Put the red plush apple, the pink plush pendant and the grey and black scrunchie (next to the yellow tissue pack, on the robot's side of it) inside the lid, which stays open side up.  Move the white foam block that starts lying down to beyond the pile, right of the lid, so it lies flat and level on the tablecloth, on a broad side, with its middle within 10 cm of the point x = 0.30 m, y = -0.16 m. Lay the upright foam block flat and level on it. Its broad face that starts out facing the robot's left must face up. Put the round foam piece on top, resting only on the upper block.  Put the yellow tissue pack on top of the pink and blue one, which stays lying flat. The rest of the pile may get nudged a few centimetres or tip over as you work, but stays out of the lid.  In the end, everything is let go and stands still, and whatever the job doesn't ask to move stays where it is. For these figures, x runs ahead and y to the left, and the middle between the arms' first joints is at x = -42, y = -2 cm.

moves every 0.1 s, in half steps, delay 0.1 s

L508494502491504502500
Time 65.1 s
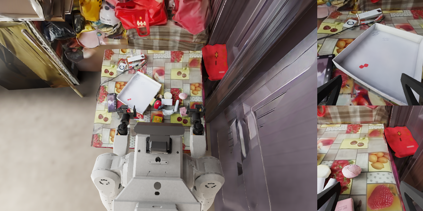C571 R567818359505536593600499495089e554809201 L445824360506541591600499494089e441807202

L516488504483510504500
L524474510476516507500
L529462515474520508500
L531462517471520510500
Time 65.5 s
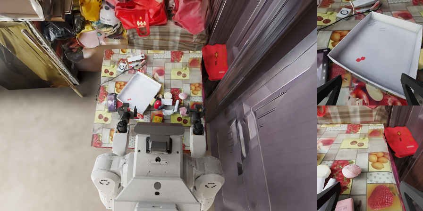C571 R567818359505536593600499495089e554809201 L448824359512558580599500486089e436809208

L524464522484514507500
L519472515484514507500
L523482505474516508500e147410665
L530492494456524513500e105368725
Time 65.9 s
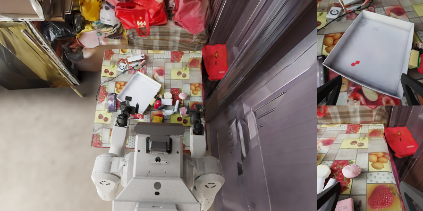C571 R567818359505536593600499495089e554809201 L453819363517564575598499479089e424812220

L528492494444530520500e098334783
L532492495431534525500e110300832
L540498488432544536500e133276848
L538504484435552545500e159254860
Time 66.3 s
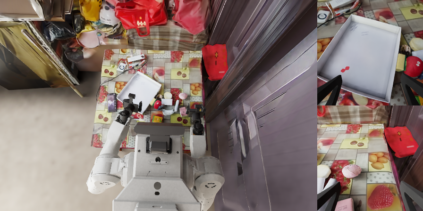C571 R567818359505536593600499495089e554809201 L463813367525564572596495471089e405808233

L535514481442560557495e187238862
L529526480449564564495e218224859
L523538479455568572494e250214854
Re511500498 L521548478462572578500e280206850
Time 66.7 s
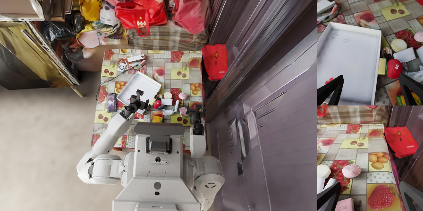C571 R567818359505536593600499495089e555809201 L477809368536567565590495456083e392803252

Re511500498 L519556480467576581500e307198850
L518562484475580585500e331190849
L517568487480584588495e357180851
L518574494486588591495e381170855
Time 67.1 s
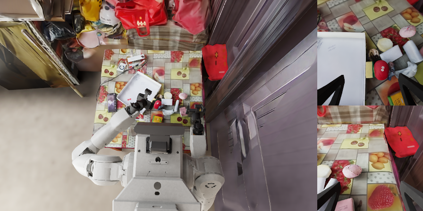C571 R567818359505536593600499495089e555809201 L488807367542570558582499442080e385797269

L519578498491594594494e406162856
L521582505495598597500e431160853
R483510494500504500495 L523586509500604598495e454158850
R464522488498508502495 L528588514504608601500e477160847
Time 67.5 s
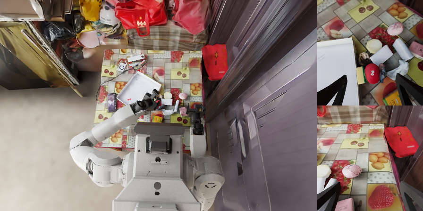C571 R567818359506535593600498494088e553808200 L499807366546572552572505430073e383790283

R448530484498508502491 L528594521510614603500e499160842
R447538480495508503494 L531600527515620606500e520160839
R451536481495510503491e473490482 L525608534519622607495e535166826
R455532482496510501494e483492486 L517614543523624606495e551174811
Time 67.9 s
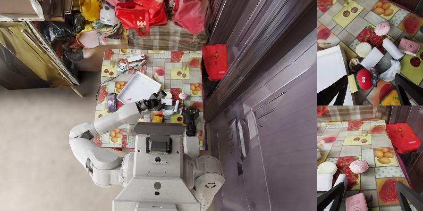C571 R557823356512538592599499487076e547807198 L508808363549574545559510420069e383783297

R451532483498508502491 L514630548524618604500e562204789
R455534482498508502494 L510646558525612600500e573234767
R472524488498506502491e497496493 L495638558524602596500e570258737
R485510495498502502494e523502499 L481628559523592589500e562280709
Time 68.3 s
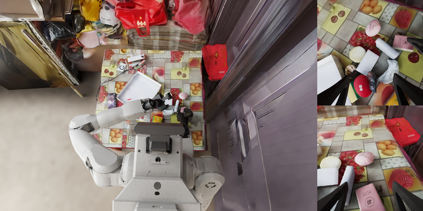C571 R548829353517540590598500482064e543806195 L516812363550577539543517411066e385774309

R483512494498504500500 L471638567522584585500e564310682
R495510495498506498500 L460624567520572576500e555332656
R467520493498504502500e496498499 L458630568519564570500e557366630
R473514494e512500501 L456610566517552559500e549392603
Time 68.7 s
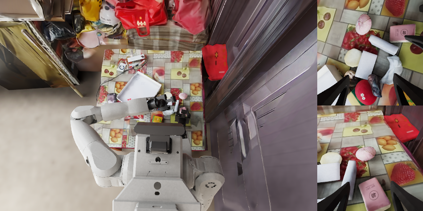C571 R545831352520540589598500479061e545805195 L518822364544583533521526406066e389765321

R486510497500500502494e530504503 L458586560514540548500e540414579
R493510496500504500494 L467572554512530536500e536440557
R494506499e523504505 L481540541510518521500e525464536
R488506499e533504507 L500506520505504507500e513488515
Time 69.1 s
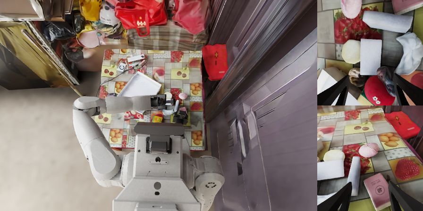C571 R543833350522541588597500476055e549806195 L512836373530590532497535406066e394756330

R493500503e547506509 L513490499e505500503
R500506500 L508514494498504500500
R494506499e521502505 L506516493e505510497
R490506498e527504508 L504510493e503510497
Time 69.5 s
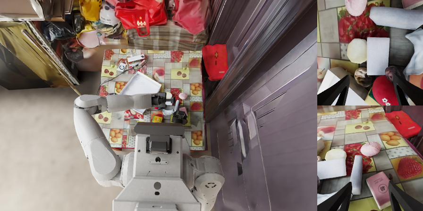C571 R542834350521541589597500477055e554806196 L514835373532589532497535406066e395755331

R484506496498502500500 L503516495
R496504499e523504509 L503514497e505512497
R496506499 L504514499
R489502502502498502495e524504510 L506508493e503512495
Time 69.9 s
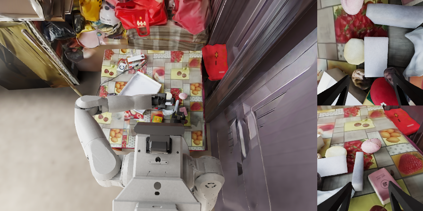C571 R539835349522542588597500475055e556807197 L513838373531589532497535406066e396756331

R492506498500500500495 L505512495500504502500
R498506500e523504509 L505510495e503514495
R492506498 L505512497e504518493
R492502500e516504510 L504512493e502516492
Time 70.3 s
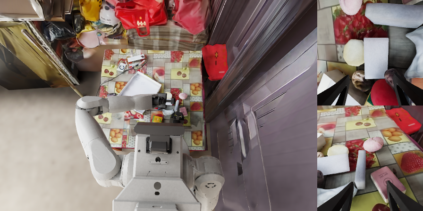C571 R538836349522542588597500475050e560807198 L514838374532589533495536407066e396758330

R494504499500502500500 L502516492
R498504502e520504513 L503512495e503510497
R494506501 L505512497
R492504500e524504514 L505510495e503512495
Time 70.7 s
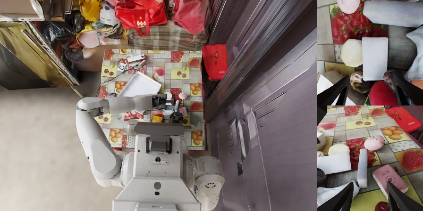C571 R536836349522543588597501475050e562808199 L514841374531590532496535406066e397760329

R496506499500502500500 L505512495498504500500
R498504500e522502513 L505508495e503510495
Re531504517 L503504497e501508496
R492502500 L503510495
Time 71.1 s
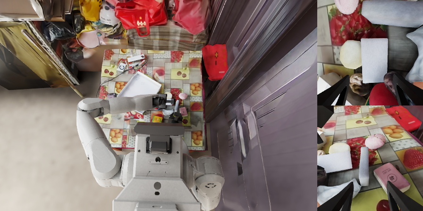C571 R535837348523543587596501474050e565808201 L515841374532589532494535407066e397762329

Re512502509 L503510495e503510497
Re488502499 L503508495
L504504493
L504502493
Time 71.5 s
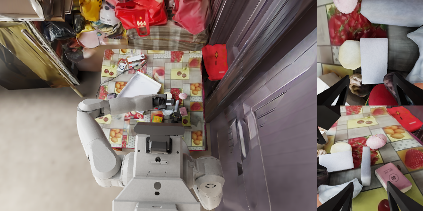C571 R535837349524542588596501473050e567808202 L514843374532590531494535406066e397763328

L503502495
L503502495
L503502497
hold
hold
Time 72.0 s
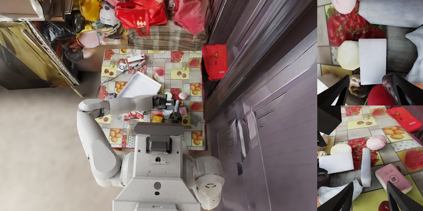C571 R535837349524542588596501473050e566808202 L515843373532590531494534406066e398763328

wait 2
L509520504500502500500
L518540510500504500500
L522548513502506500500
L520548504e527540488
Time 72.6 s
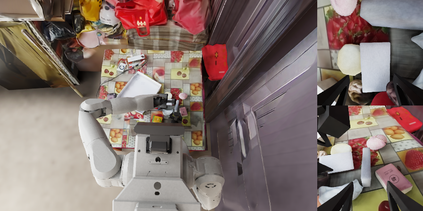C571 R535837349524542588596501473050e566808202 L517848376533589531492535407066e400766328

L514532503e518540482
L506524499
L499516494496500501471
L500502502498500500471
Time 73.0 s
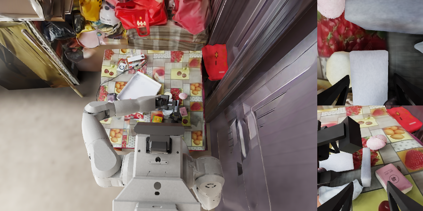C571 R535837349524542588596501474050e566808202 L519854375533590530491534407053e403770326

L499498504500500500484e501506496
L499500504500500500490
L499498506502500500490
L496502501500500502490
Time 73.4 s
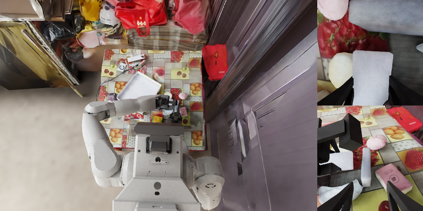C571 R535837349524542588596501474050e566808202 L520852376533589530491535407047e404770326

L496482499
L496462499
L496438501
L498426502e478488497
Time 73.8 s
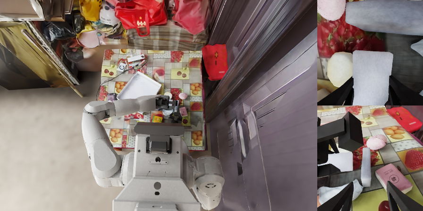C571 R535837349524542588596501474050e566808202 L520848374532590529489533406047e403769327

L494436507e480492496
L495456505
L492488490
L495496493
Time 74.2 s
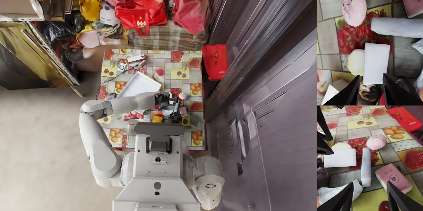C571 R535837349524542588596501474050e566808202 L519838376533590530490535407035e401767327

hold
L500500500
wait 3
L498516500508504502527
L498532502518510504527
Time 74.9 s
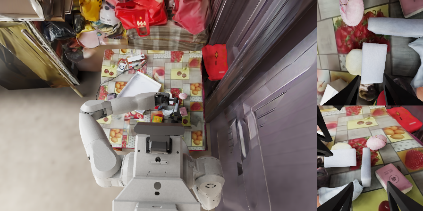C571 R535837349524542588596501474050e566808202 L519838376533589531490536407047e400767327

L502546502518510504516
L505554503511506505500
L513546513506502501500e524538485
L521538515e528540484
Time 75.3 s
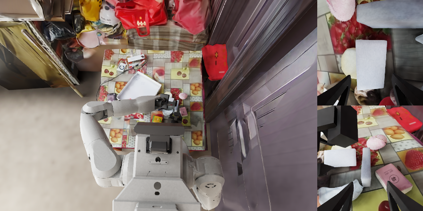C571 R535837349524542588596501474050e566808202 L519848378531587538484545412062e402770325

L517530506
L508526500
L504510499500502500474
L502502502500500500474
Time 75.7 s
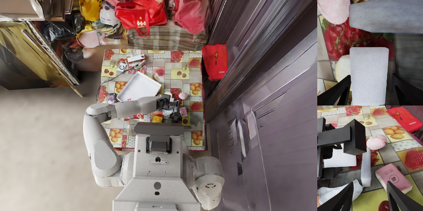C571 R535837349524542588596501474050e566808202 L521852378532587538484544412051e405774324

L502498500500500500485
L502498500500500500491
L502498500500502500491
L502498500500502500490
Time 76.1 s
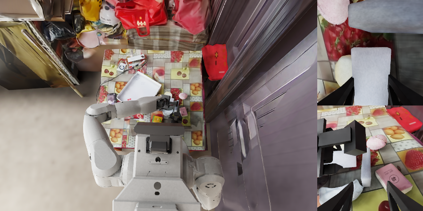C571 R535837349524542588596501474050e566808202 L521852378532587537484544412046e405775324

L502478502e497502497
L500460500e492498498
L500440502
L499434496
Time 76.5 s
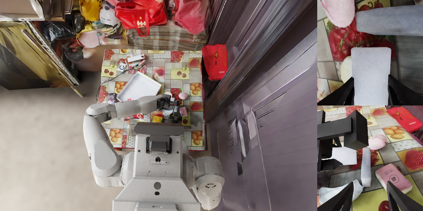C571 R535837349524542588596501474050e566808202 L522847377532587537483544412046e404774324

L493444505
L494452509
L495476503
L496492499
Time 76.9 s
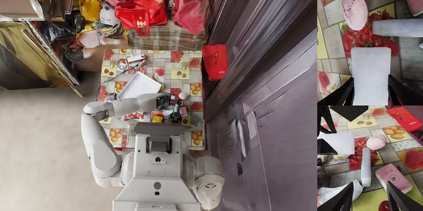C571 R535837349524542588596501474050e566808202 L522837379532587538483545412046e403770326

hold
L496500499
hold
Le499508494
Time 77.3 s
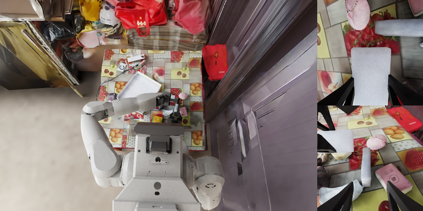C571 R535837349524542588596501474050e566808202 L521837379532587538483545412046e402770326

Le501508494
hold
hold
hold
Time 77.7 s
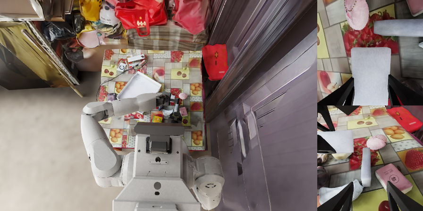C571 R535837349524542588596501474050e565809203 L521837378532587537483544412046e403771326

hold
R496508520500502500500 L506500520496494499490
R492516537 L514500538492490500490
R496528544e453516528 L519500553488484499490
R502528544e454514524 L527498551488484497490
R508530530 L531494552486484497490
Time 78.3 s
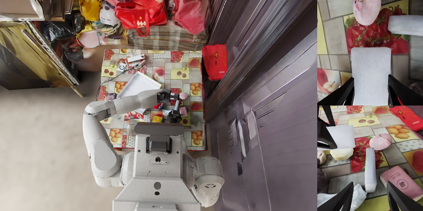C571 R536842356525541588596500473050e562810206 L523838386529589534492537408046e408771327

R500530520 L525500551486484497490
R505518515 L525500553486484497490
R504510511e482502506 L525498553488484497490
R502502509500500500474e479502501 L527498553488484499490
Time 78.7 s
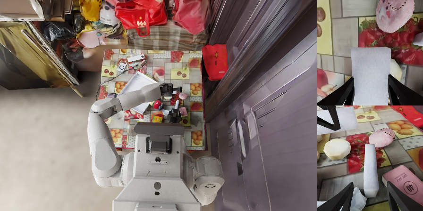C571 R535847358524542587597500474050e558812208 L526838397527592528504528404046e417772331

R503502503500502500474 L529498554486484499490
R494500501500500502470 L528496556486484497490
R496500501500500500485 L528494556488484497490
R500500500500500500491 L527496553488484497490
